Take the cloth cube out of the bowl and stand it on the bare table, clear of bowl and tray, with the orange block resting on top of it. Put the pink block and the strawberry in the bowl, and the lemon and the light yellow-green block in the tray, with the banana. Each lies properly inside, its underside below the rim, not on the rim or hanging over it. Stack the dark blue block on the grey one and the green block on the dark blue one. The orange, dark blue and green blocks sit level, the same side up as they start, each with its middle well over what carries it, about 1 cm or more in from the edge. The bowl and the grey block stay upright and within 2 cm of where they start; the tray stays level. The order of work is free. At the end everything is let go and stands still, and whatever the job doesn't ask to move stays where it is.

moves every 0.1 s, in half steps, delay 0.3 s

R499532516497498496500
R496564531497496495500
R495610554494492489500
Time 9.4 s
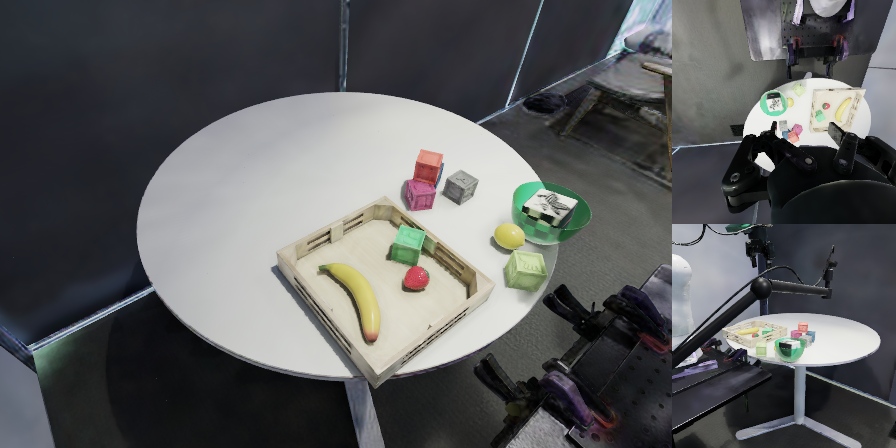C545 R613547367485598509417493444088e655476245

R495646568491488485500
R495668576489486484500
R496676580486486482500
R498676582486486482500
R499674586488484482500
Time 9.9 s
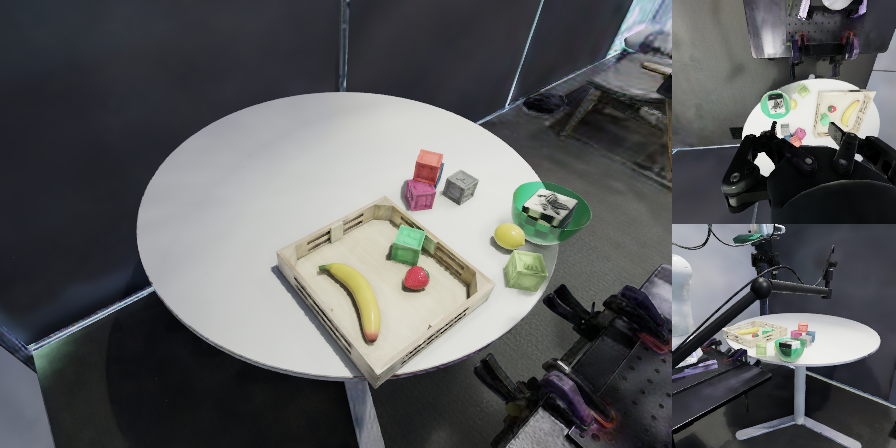C545 R612560373489599507418494443088e651471255

R499670588488484482500
R497668588487486484500
R499668586487486484500
R500668584487486484500
R504646571491488485500
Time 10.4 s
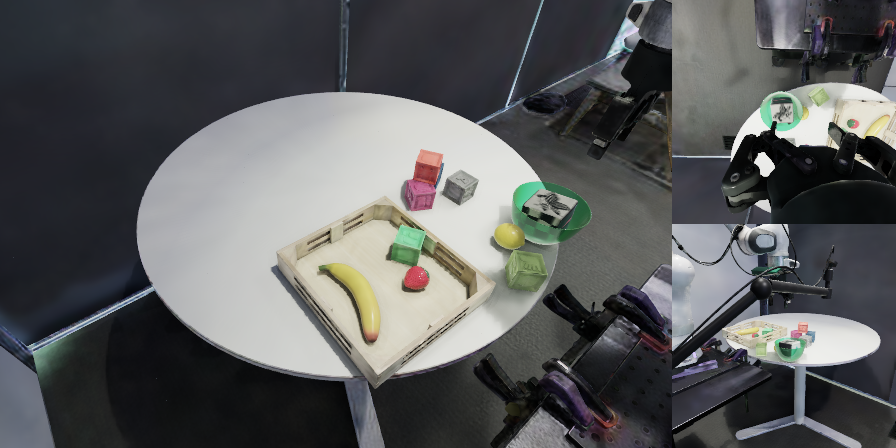C545 R611592385498600498422497437088e635464287

R503624556491490487500
R499580537496492493500
R497540525
R495512515
R494496509
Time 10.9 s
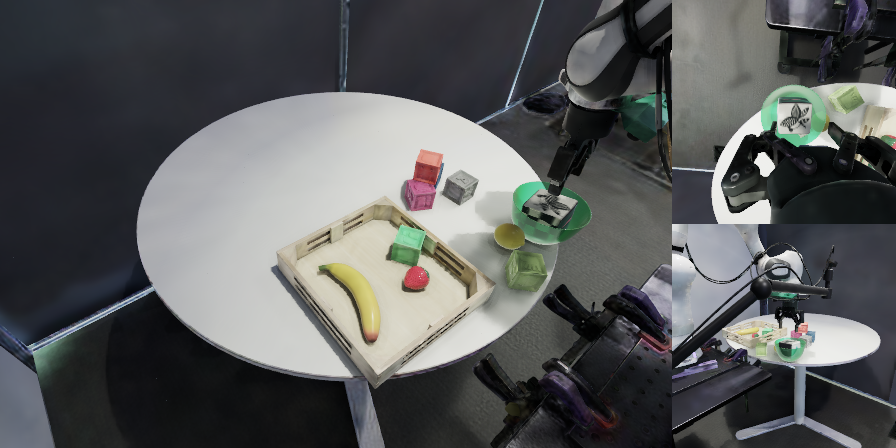C545 R611619396508599490426499432088e615471316

R495492505501498506500
R494494501
R496496499
R500496498
R500496498
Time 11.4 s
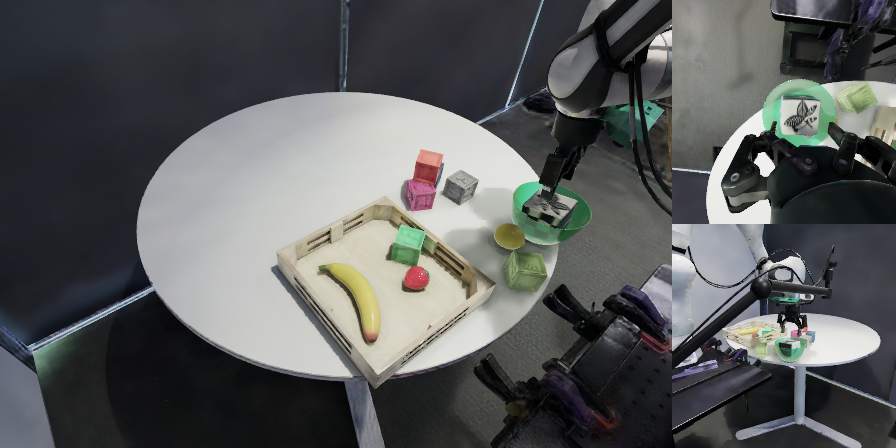C545 R611623398510599490427500431088e611474321

R500496498
R497496496
R497496496
R497498496
R499500496
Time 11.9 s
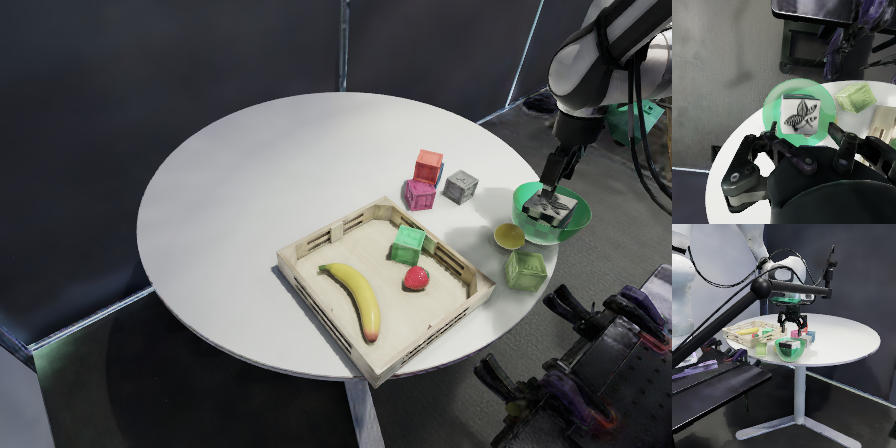C545 R611622399508599490428499431088e611474321

R501502494
R501502494
R501500496
hold
hold
hold
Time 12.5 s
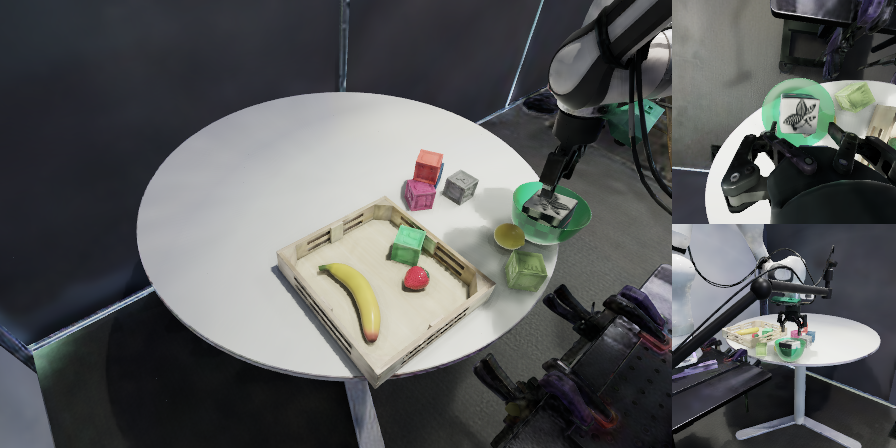C545 R611622398508599490428499431088e611474321

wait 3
R502516502
R505532503502502500500
R506548501
R508560500
R508566500
R507564503
R505556505
R505548507
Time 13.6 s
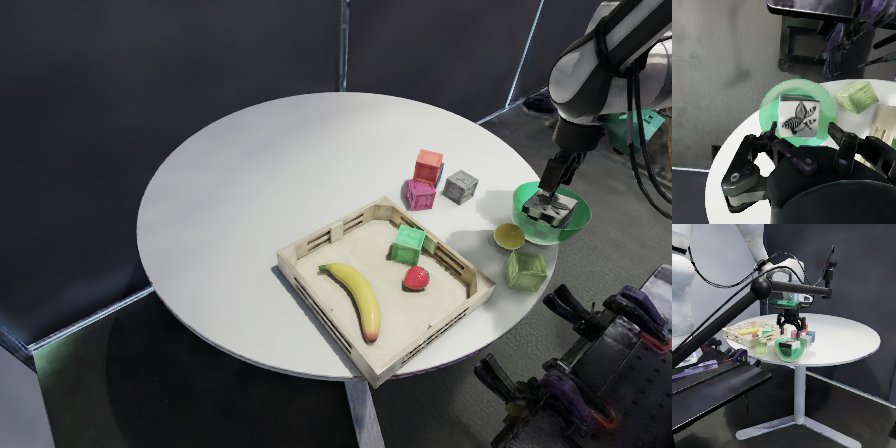C545 R611626397506599491427499432088e611475322

R505540507
R504536507
R504534507
R504532507
R503528505
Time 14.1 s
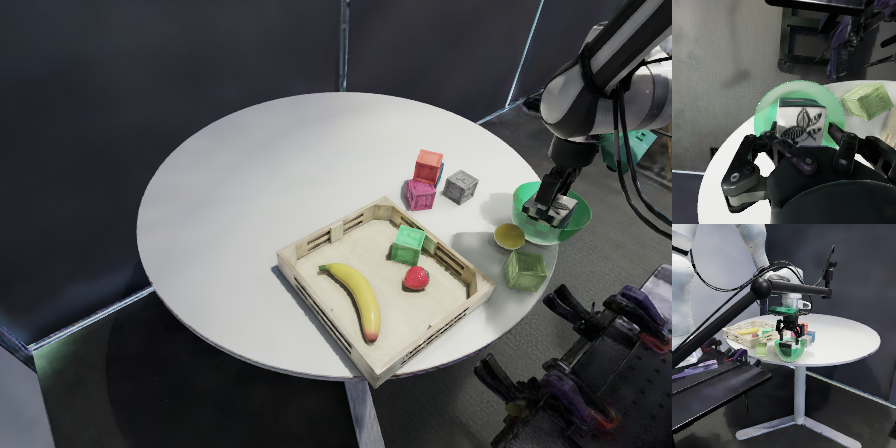C545 R612633396507599491427499432088e609478326

R505524503
R503520504
R503518504
R503516504
R503516504
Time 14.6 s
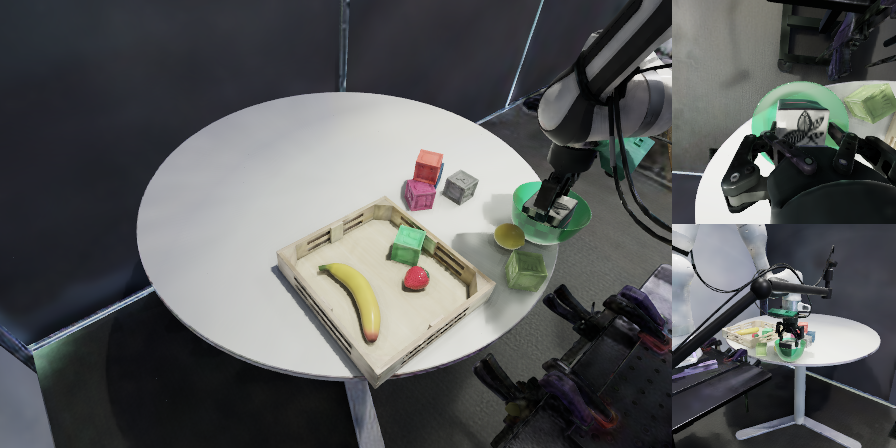C545 R612635396507599491427499432088e608480328

R503516504
R501514504
R501512506
R499506506
R500502508
R499498506
R499498504
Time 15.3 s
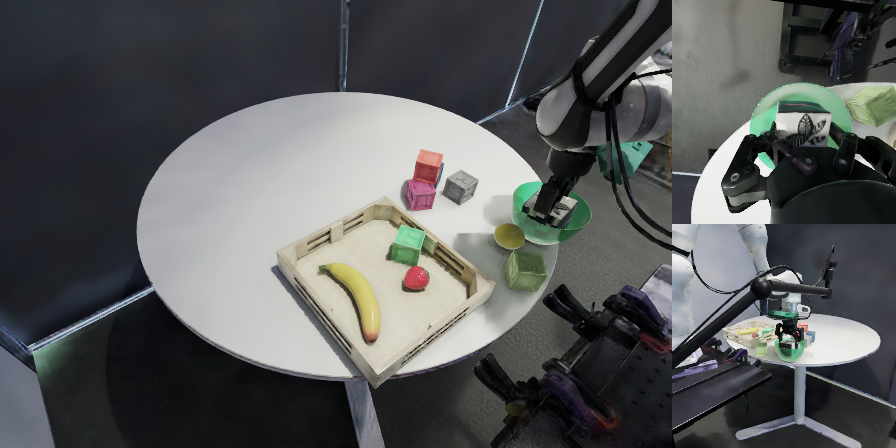C545 R613637395508599491427499432088e607481329

hold
hold
hold
hold
hold
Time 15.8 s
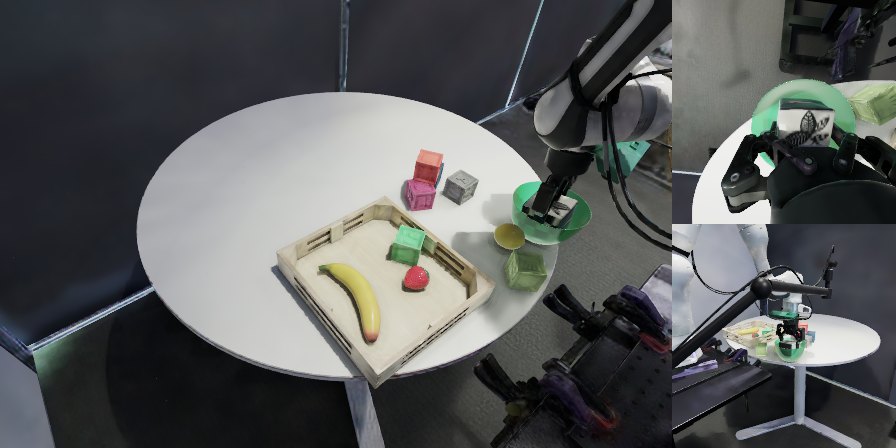C545 R612637396508599491427500431088e607481330

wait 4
R499500496498500500460
R499500496498500500460
R500500498498500500460
R500498498498500500460
R500498498498500500460
R500498498500500500460
R500454498500500500460
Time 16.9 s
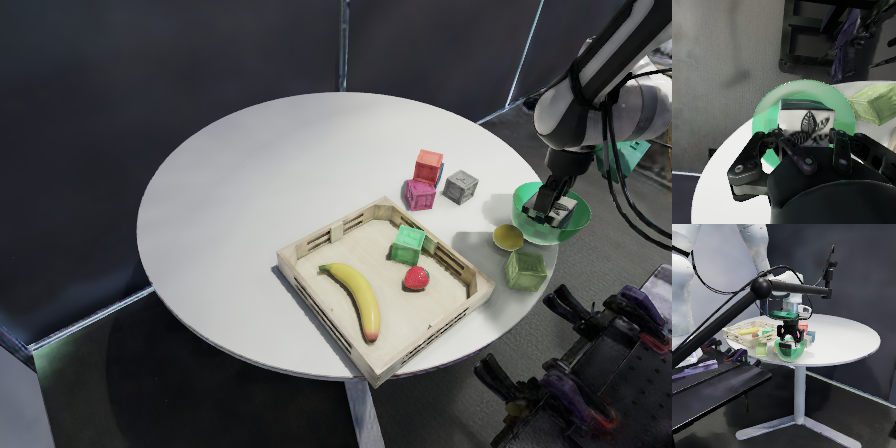C545 R613637396508599491427499431070e607481329

R501410496
R501366496
R501336496
R498368490
R497414484
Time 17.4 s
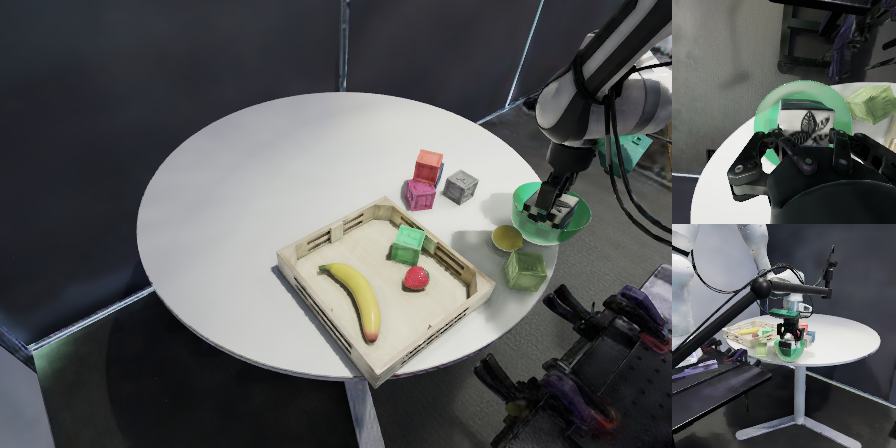C545 R613633396508599489428498431070e608479327

R500460480
R504488481501504496490
R507498484501504494490
R504496491
R502492498
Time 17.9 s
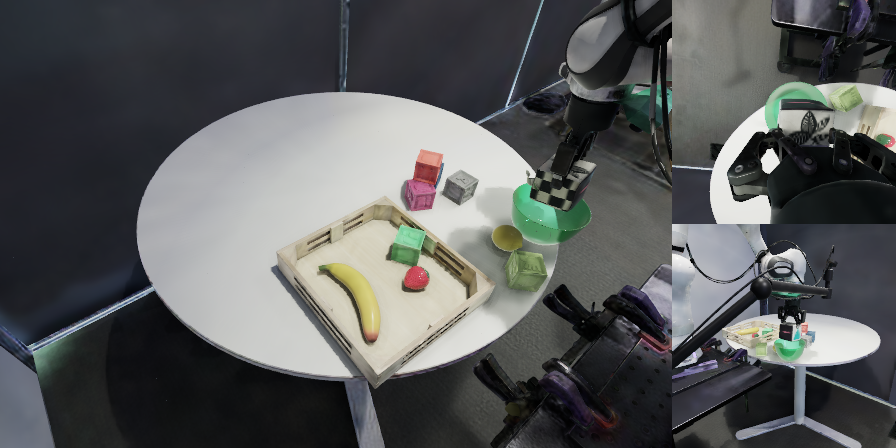C545 R612615397506599490428497431070e615471316

R501490504
R501492504
R501494504
hold
hold
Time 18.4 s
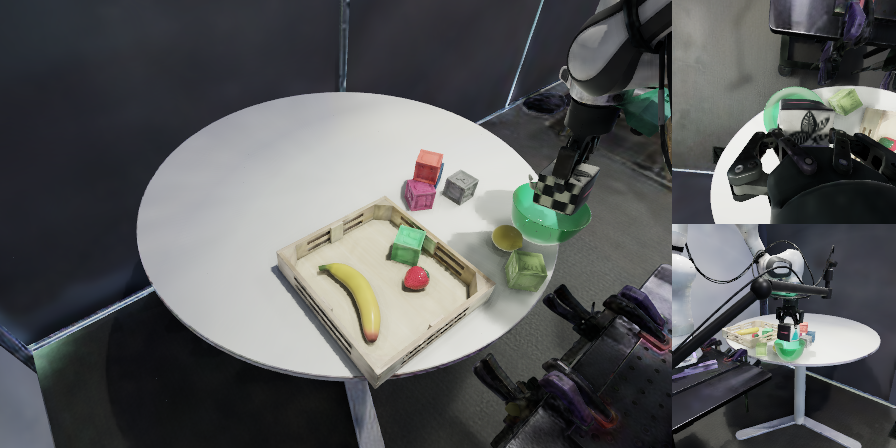C545 R612615395508599489427499432070e615470315

hold
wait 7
R498494531502496502490
R495486558503492504490
R493478585503488504490
R494484573501490504490
